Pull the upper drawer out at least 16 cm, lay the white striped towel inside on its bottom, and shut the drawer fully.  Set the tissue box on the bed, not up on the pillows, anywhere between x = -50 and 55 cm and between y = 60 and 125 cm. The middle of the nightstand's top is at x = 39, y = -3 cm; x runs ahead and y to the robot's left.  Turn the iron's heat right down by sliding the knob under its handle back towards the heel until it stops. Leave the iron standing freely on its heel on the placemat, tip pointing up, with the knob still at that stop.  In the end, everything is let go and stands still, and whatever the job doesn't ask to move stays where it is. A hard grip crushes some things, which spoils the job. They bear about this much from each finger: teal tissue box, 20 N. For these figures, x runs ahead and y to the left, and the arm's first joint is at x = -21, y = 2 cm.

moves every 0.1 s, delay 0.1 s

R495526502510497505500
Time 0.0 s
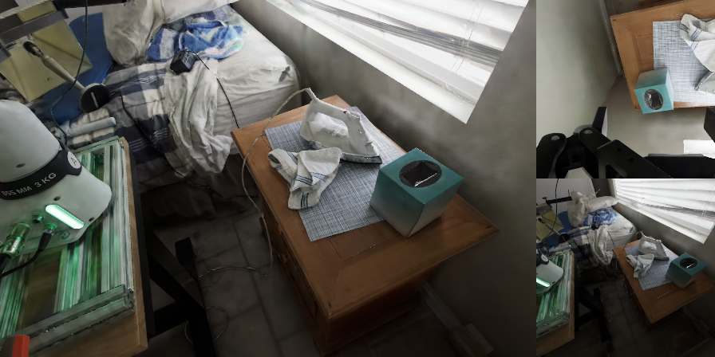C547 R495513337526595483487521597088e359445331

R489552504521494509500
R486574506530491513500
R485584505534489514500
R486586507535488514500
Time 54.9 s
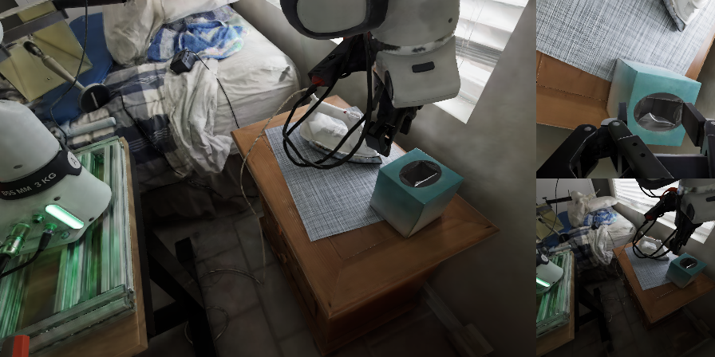C547 R545590344518597518575475562054e437462340

R512541471494513504500
R503528472495508503500
R498514473496506503500
R496505474497505502500
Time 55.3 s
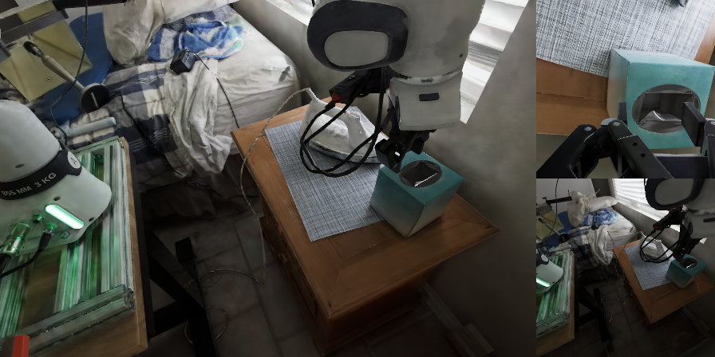C547 R552601343518597514581478554054e445470343

R494503475497504502500
R492504476497504503500
R491504479497503503500
R491504486498502502500
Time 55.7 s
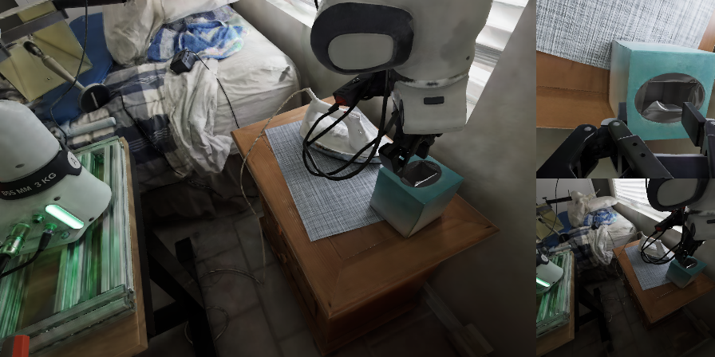C547 R552601338518598511583479552054e446471343

R492504494
R494502499
R496500501
R498498502
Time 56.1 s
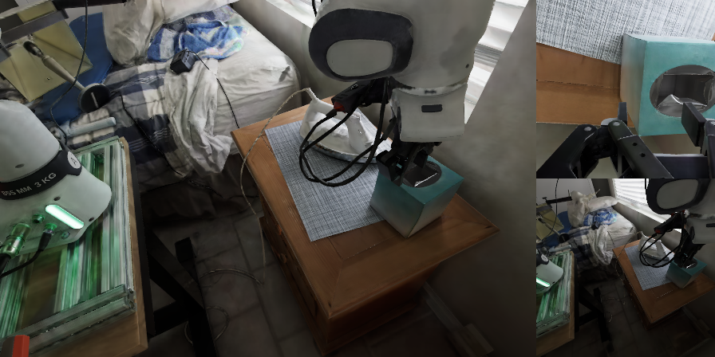C547 R550602336516598510584481551054e446471342

R499498502
R500497502
R500497502
R500497501
R500497501
R499498500
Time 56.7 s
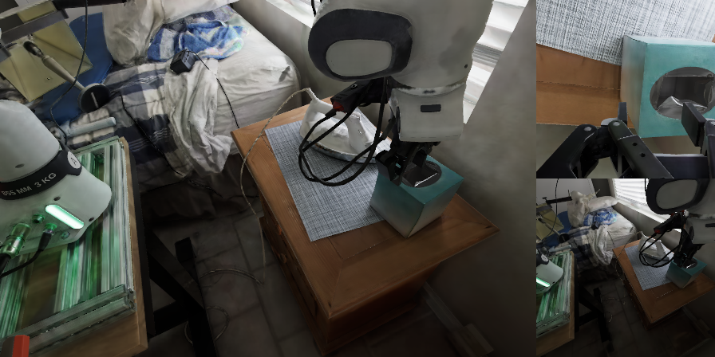C547 R550602337516598510584481551054e446471342

hold
hold
hold
hold
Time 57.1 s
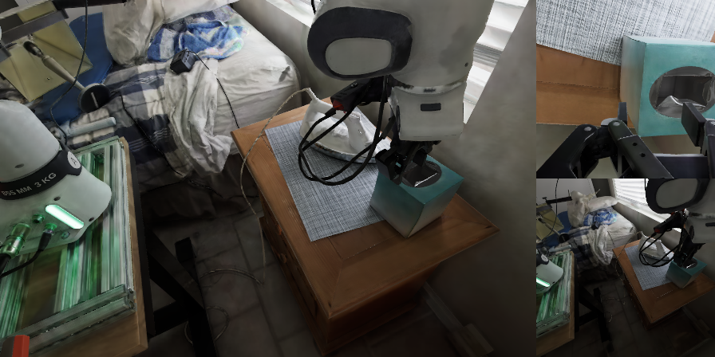C547 R550602337517598510584480551054e446470342

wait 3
R500507502500503500500
R500515505500506500500
R502523505500506500500
R505530505500505500500
R508535504500503499500
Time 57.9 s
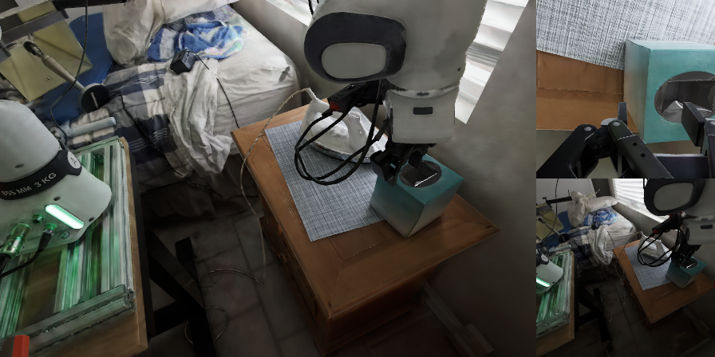C547 R549604338516598510585481549054e446471342

R510537503500503499500
R511535502500503498500
R511533501500503498500
R512524501
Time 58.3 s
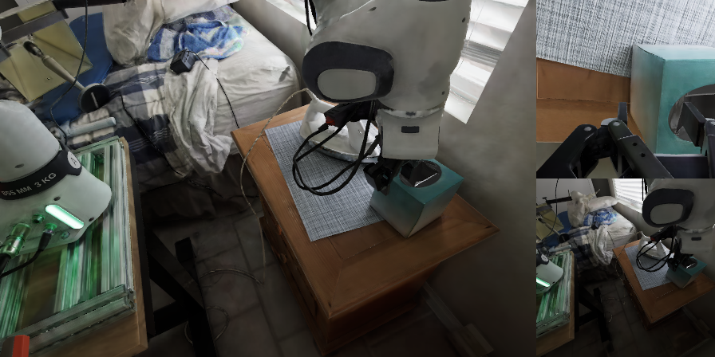C547 R547612338515598509586482548054e449475343

R512516501
R513510501
R513507501
R512507501
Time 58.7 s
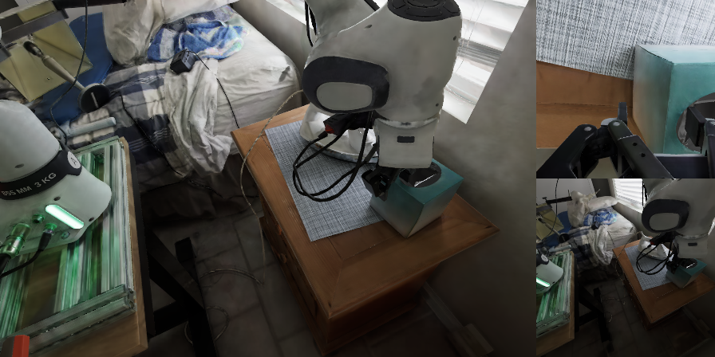C547 R548615338515598509586482548054e451477343

R511507501
R509507500
R507506500
R504504500
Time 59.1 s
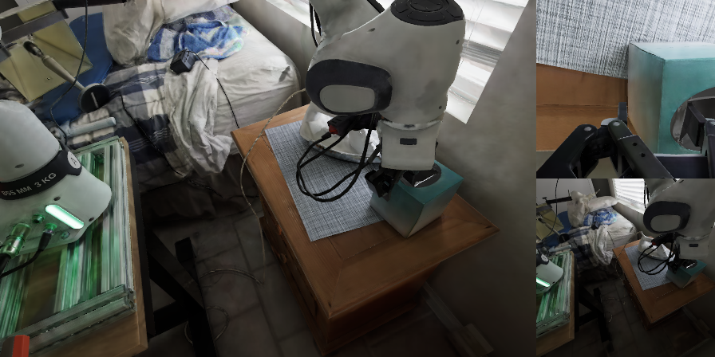C547 R550617338517598509587481545054e452479343

R502501500
hold
R499498500
R498498500
